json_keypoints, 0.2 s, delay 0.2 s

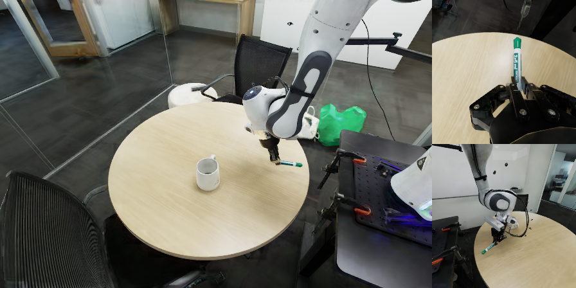R 409 -84 72, -39 -12 -91, -28 96 0, 17. Camera 404 554 741, 29 -66 -70, -92 -40 -1
{"arm": {"points": [455.4, -70.1, 181.5, 413.8, -101.9, 71.9, 403.2, -66.1, 71.9]}}

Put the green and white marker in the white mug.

{"arm": {"points": [481.5, -42.2, 290.3, 451.8, -51.1, 174.0, 442.1, -33.9, 176.8]}}
